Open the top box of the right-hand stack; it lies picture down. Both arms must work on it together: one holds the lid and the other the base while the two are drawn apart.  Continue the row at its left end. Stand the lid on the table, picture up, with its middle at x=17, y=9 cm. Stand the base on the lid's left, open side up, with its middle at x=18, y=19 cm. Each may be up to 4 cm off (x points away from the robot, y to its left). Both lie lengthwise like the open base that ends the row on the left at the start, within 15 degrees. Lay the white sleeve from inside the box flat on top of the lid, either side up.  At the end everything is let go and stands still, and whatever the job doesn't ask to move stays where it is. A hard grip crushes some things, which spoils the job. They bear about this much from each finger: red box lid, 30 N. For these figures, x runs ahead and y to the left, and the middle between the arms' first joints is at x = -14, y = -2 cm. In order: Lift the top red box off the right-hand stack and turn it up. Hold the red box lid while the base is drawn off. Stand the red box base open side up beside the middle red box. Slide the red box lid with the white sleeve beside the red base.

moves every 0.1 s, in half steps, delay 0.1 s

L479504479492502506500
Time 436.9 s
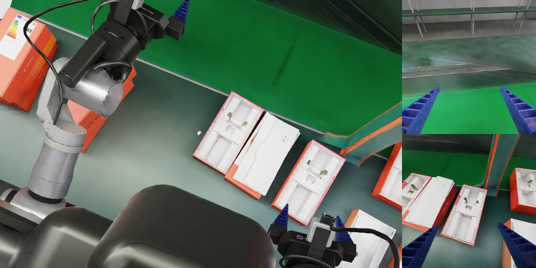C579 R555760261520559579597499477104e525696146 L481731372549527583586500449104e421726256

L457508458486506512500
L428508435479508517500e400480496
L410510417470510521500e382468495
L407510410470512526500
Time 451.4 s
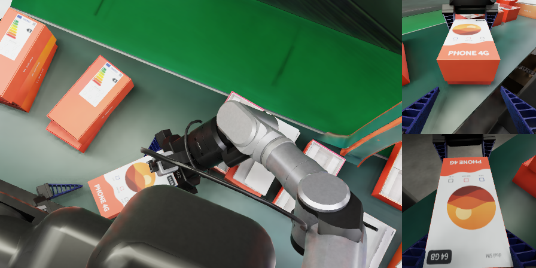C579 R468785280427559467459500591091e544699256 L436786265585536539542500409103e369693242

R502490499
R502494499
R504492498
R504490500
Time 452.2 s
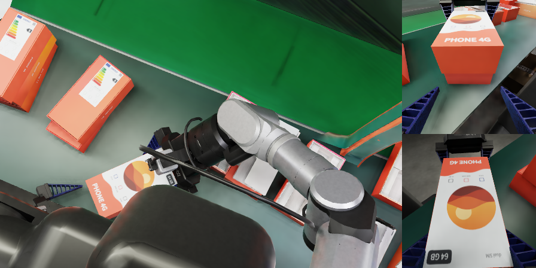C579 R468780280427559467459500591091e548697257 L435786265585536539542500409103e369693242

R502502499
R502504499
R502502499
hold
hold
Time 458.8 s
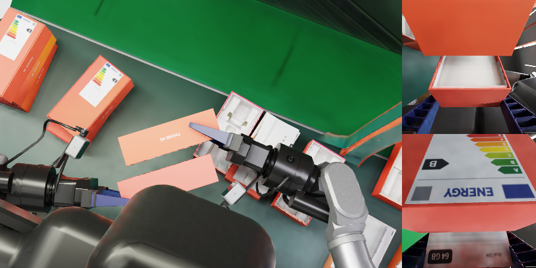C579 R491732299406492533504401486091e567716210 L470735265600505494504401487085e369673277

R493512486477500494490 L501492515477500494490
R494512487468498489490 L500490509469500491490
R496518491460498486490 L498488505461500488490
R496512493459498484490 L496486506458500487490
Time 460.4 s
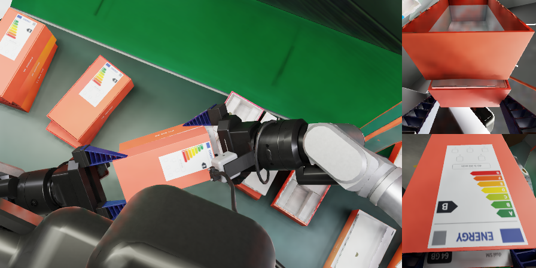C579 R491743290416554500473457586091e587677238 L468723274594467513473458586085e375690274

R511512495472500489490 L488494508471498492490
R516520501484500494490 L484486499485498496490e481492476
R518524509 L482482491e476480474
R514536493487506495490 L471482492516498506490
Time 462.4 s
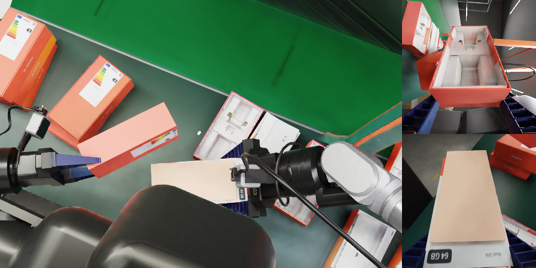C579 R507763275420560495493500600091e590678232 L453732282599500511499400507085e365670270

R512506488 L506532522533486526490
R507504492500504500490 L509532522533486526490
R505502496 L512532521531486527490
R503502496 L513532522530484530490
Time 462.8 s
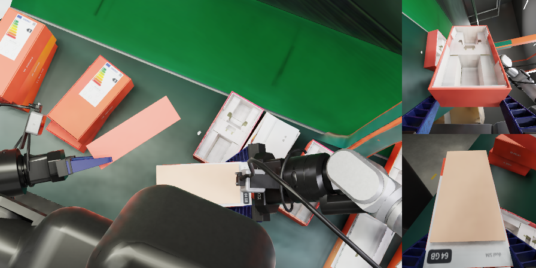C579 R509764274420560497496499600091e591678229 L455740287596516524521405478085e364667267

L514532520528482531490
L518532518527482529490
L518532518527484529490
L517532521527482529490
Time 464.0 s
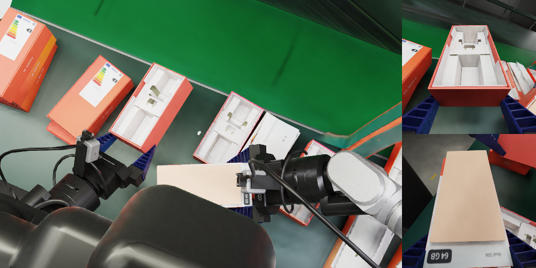C579 R510764273420560498497500600091e591678229 L465761301556535575583471452085e389699206

L490592512518482536490
L488596508512488530490
L489592505507492519490
L487578504503496510490
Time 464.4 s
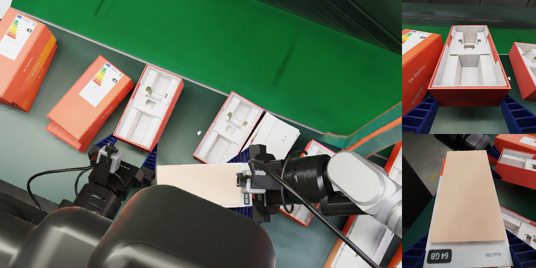C579 R510764273420560498497500600091e591678229 L463778304539535585592497460085e404708204

L489568501
L487546502
L489530501
L487516502
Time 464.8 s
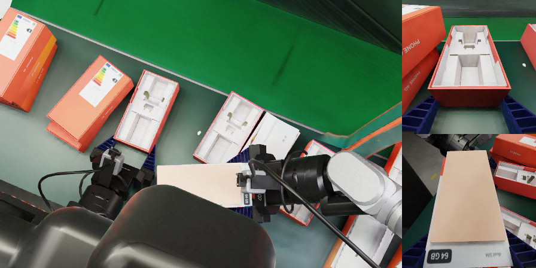C579 R510764273420560498497500600091e591678229 L461789305537535586592499461085e404713211

L486510503
L490506503
L496504500
L496504500
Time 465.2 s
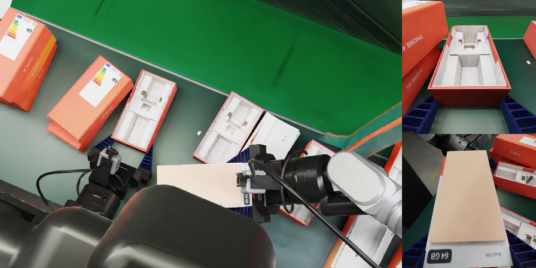C579 R510764273420560498497500600091e591678229 L459790306537536586592500461085e403714213

L495504498e492500506
L495504498
L499504498
hold
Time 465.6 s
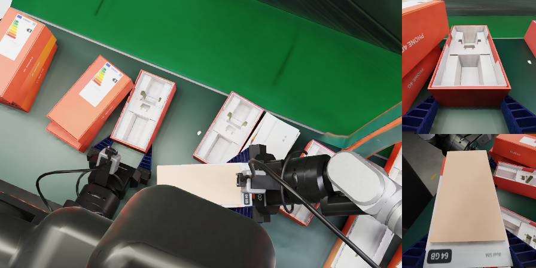C579 R510764273420560498497500600091e591678229 L459790306537536586592500461085e402714214

hold
hold
L499500498501500502514
L499500498500500500509
L499500498498500501505
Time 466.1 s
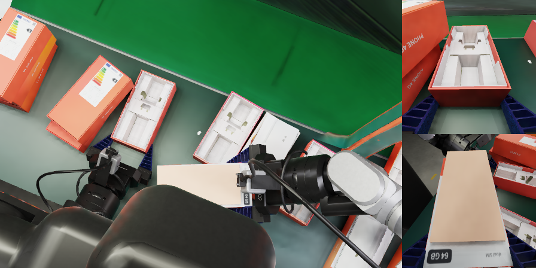C579 R510764273420560498497500600091e591678229 L459790306537536586592500461091e402714214

hold
hold
hold
L500470500
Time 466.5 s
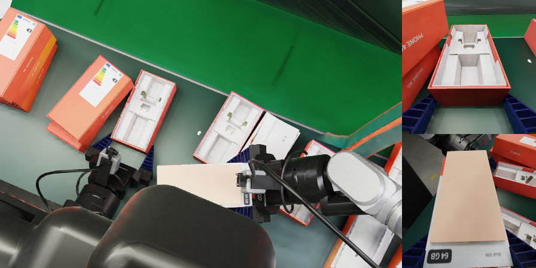C579 R510764273420560498497500600091e591678229 L459791306537536586592500461094e402713212

L502440499
L501432502
L504434494502506499500
L511432486502514499500
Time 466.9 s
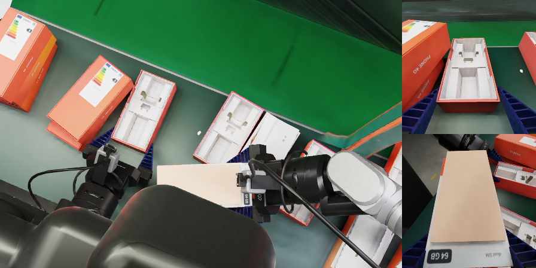C579 R510764273420560498497500600091e591678229 L459780305538536585591500460094e403709206

L513438485500514500500
L512442483498520501500
L510442480497528504500
L503460483496532506500
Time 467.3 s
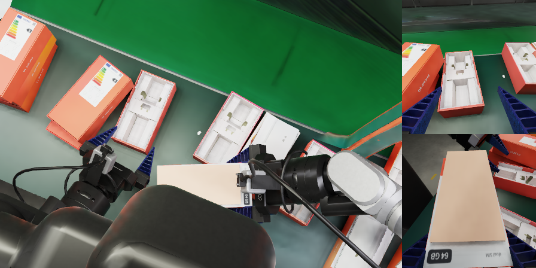C579 R510764273420560498497500600091e591678229 L462768301549537579585500448094e396702203

L497478490496534506500
L494488492495536509510
L495490494495536509510
L495492494495534509506
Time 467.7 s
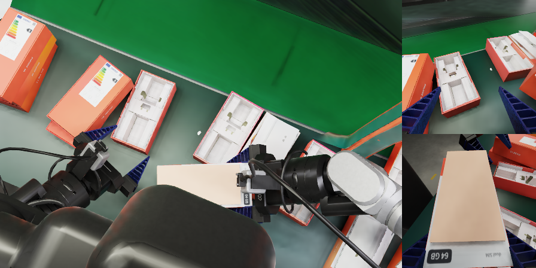C579 R510764273420560498497500600091e591678229 L461764299564543563570501428100e380694213

L495492494495536509500
L494492492494536510500e431440632
L496492491494536510500
R494502505 L497492488495536509500
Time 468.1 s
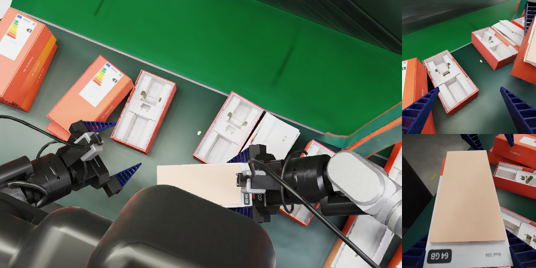C579 R510764273420560498497500600091e591678229 L459763297575550544550501413103e366683237

R488502512 L495494489495536509500
R479504521 L492498488494536510500
R476506528 L491498491494536510500
R474506528 L492496493495534513500
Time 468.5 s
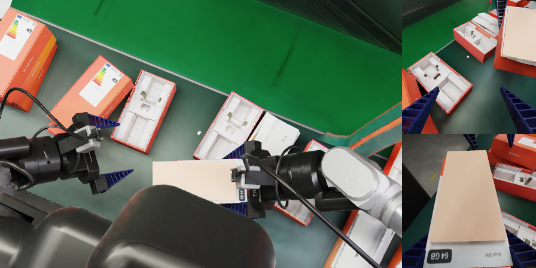C579 R506765276420560498497500600091e589680231 L458761294580556521527498404103e364667266

R475506530 L495494494497530517500
R473506531 L502490490498524519500
R473508531 L506484490499520521500
R475508530 L513480489501514524500
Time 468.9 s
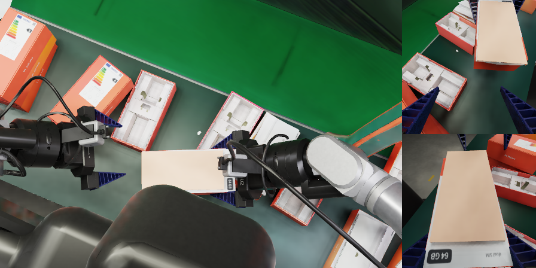C579 R501766282420560498497500600091e585682237 L457760292575566504508496400103e370656281

R476506529 L516478492502510528500
R486504518 L516484492502506517500
R489502514 L515484495501504515500
R489504514 L510486493502502521500
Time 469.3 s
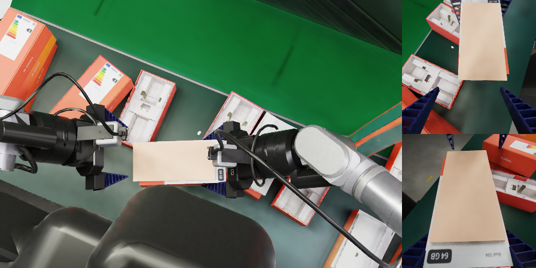C579 R497767286420560498497500600091e581684241 L459757291563578500504497400103e374650286

R486502513 L518482491503504519500
R492502511 L514486493501502511500
R495500507 L513490498503502510500
R496500506 L509492500502502513500
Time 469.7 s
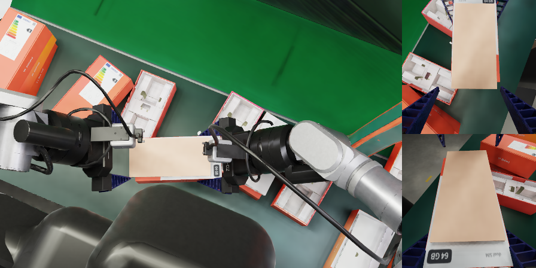C579 R494768288420560498497500600091e579685243 L461755290553585500503498400103e376650289

R495500504 L513490498501502511500
R495500504 L512492501502502513500
R496500506 L512492501502502513500
R496500506 L512492501503502510500
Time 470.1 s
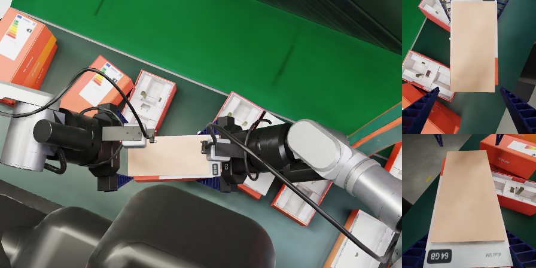C579 R494768289420560498497500600091e579685244 L463754290545590501503499400103e379652293

R497498504 L506496499
L504498498
hold
hold
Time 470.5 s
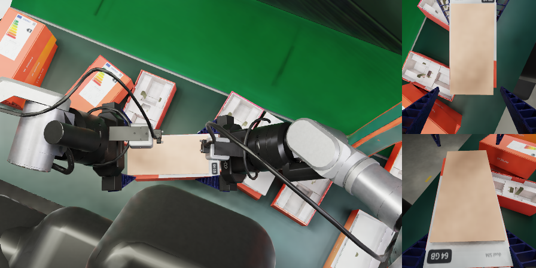C579 R494768289420560498497500600091e578685244 L464753290542591501503500400103e381654295

R498498501500500500504 L508520494
L516544488
L518558491
L519560497
L512542501
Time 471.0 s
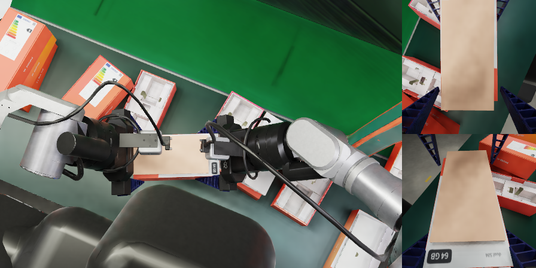C579 R493768289420560498497500600091e578685244 L468761289542591501502500400103e384662298

L504524500
L498512501500498500480
L496506502500498500480
L496502502500500500489
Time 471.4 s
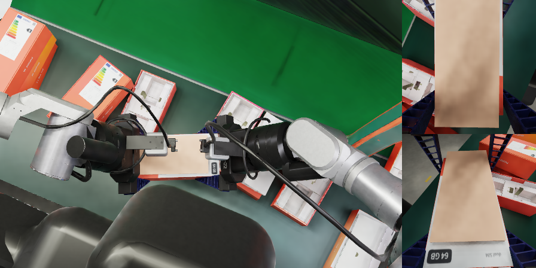C579 R493768289420560498497500600091e578685244 L470765289542591501503500400095e386667299

L498502501500500500493
L498502501501500502493
L497502499501500502493
hold
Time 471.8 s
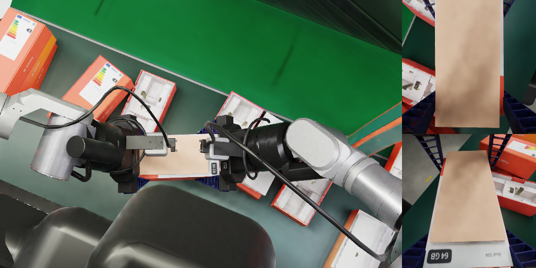C579 R493768289420560498497500600091e578685244 L470765289542591501503500400091e386667299

hold
hold
hold
R501500502500500500514
R503500501500500500513
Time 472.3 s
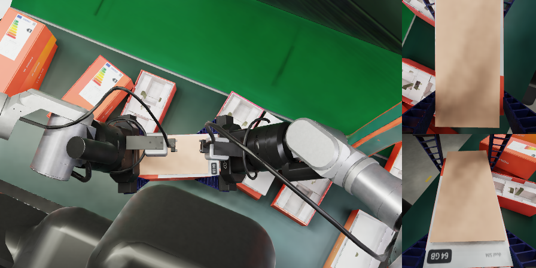C579 R493768289420560498497500600093e578685244 L469766289542591502503501400091e386667299

R503500501500500500509
hold
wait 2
R506484499
R513466498
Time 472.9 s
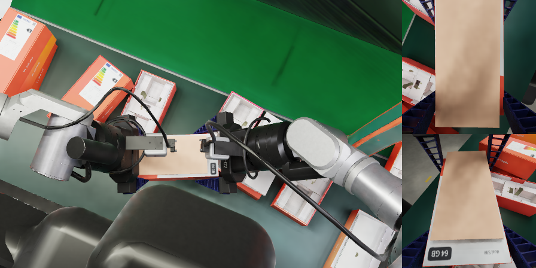C579 R494768289420560498497500600103e579684244 L469766289542591502503501400091e386667299

R518440500
R523426498
R540428474501510502500 L504500503500490500490
R554438447501518502500 L506500504500480500490
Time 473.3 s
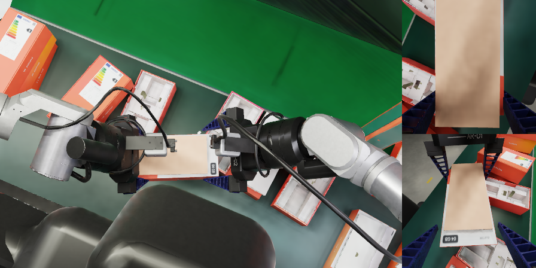C579 R499756289420560500499500600103e585676239 L469766289542591502504501400091e386668299

R567450418499524503500 L511500504499470498490
R571456405500528504500 L513500505499464498490
R569460408498528505500 L513500505500462500490
R560462417498524505500 L515500504500460500490
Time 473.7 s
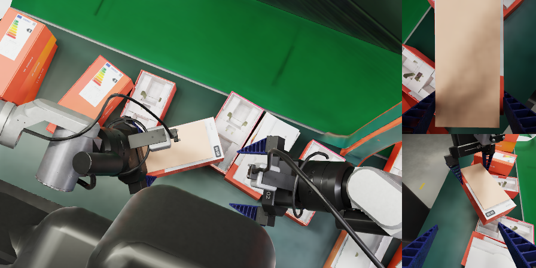C579 R515745274421559515518499598103e598663217 L471766291540591512528500404091e388674298

R543472441499518503500 L515500504500460500490
R528482457499514503500 L514500506500462500490
R512490479501506502500 L514500506499462498490
R503500492 L514502506499460498490
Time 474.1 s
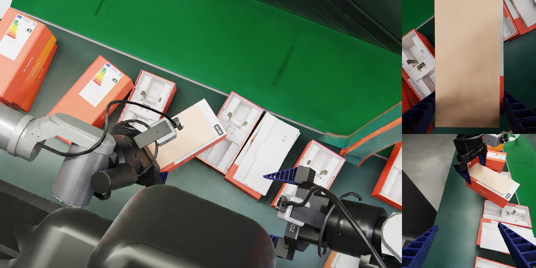C579 R523740263422557525530500595103e600654199 L474766292535591523555500416091e392685298

L514502506500460500490
L513502509500460500490
L513502509500460500490
L512502510501460502490
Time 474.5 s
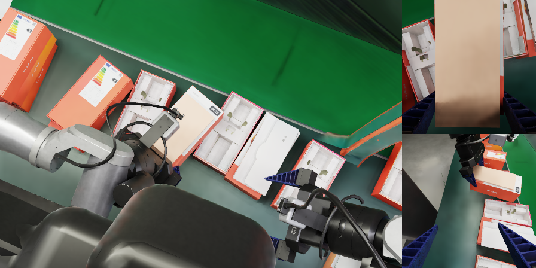C579 R524740263422557525530500595103e600654198 L477767293527591532577500436091e400695296

L509506505500464500490
L506512499500466500490
L498520492501476502490
L496522487500488500490e513510496
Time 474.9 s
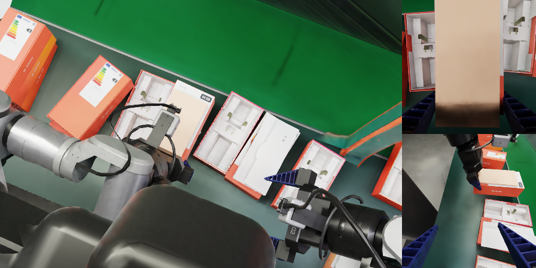C579 R523740263422557525530499595103e600654198 L479768293518591538590500457091e407704293

L490516489e506498504
L496504502
L498500505
L499500503
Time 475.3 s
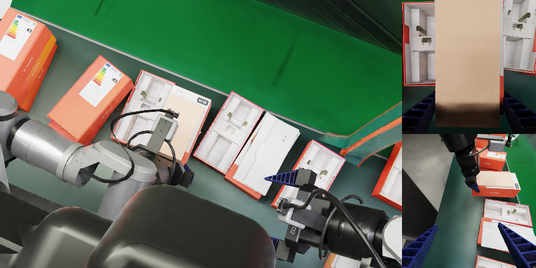C579 R523740263422557525530499595103e600654198 L478771291517591538592500460091e408705292

hold
L499500503
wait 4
L496512493
L493526486
L489540474
L489546472
L489548478
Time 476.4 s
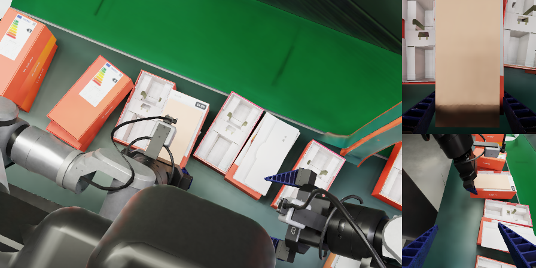C579 R523740263422557525530499595103e600654198 L477776289517590539592500460091e407707290

L493546486
L496534493
L497524495
L499516498
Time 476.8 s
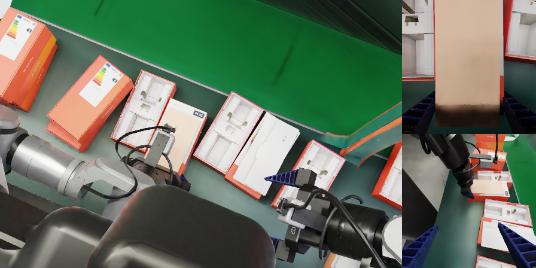C579 R523740263422557525530499595103e600654198 L476784287517591539592500460091e407709287

L498514496
L498508496
L498504496
hold
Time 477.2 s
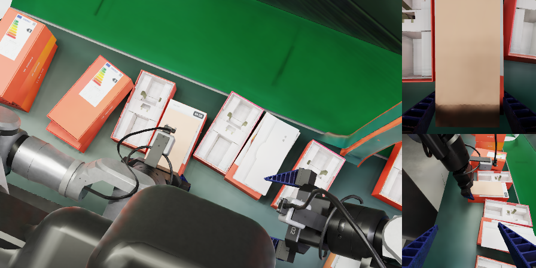C579 R523740263422557525530499595103e600654198 L476786287517591539592500460091e407709287

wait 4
L499500498500500500514
L499500498500500500508
hold
hold
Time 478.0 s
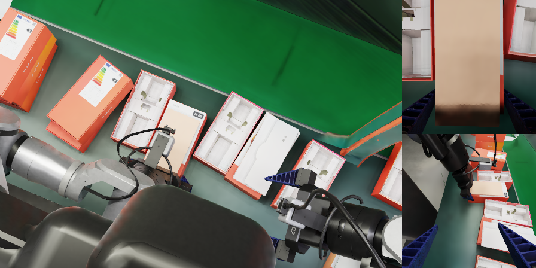C579 R523740263422557525530499595103e600654198 L476786287517591538592500460099e406709287

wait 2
L500476500
L500454500
L504444509
L501444515
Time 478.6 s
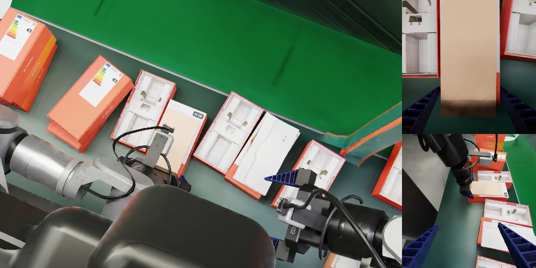C579 R523740263422557525530499595103e600654198 L475780286516591538592500461099e406708288

L498444528
L497444535
L495444540
L495444540
